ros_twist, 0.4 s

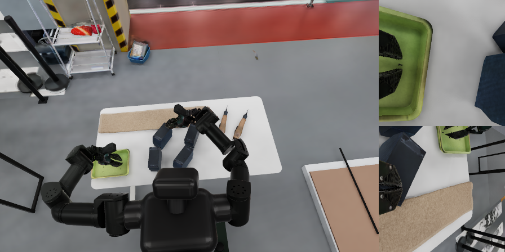R 588 71 134, 14 79 -60, 98 -17 0, 0. L 406 378 23, 9 -45 -89, -98 -18 0, 17. Camera -157 -48 1408, 50 -2 -87, -6 -100 -2

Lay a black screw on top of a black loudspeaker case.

right_twist: {linear: {x: 0.000, y: 0.000, z: -0.003}, angular: {x: 0.00, y: 0.00, z: 0.00}}
right_gripper: {position: 0.000}
left_twist: {linear: {x: 0.000, y: 0.000, z: -0.010}, angular: {x: 0.00, y: 0.00, z: 0.00}}
left_gripper: {position: 0.017}
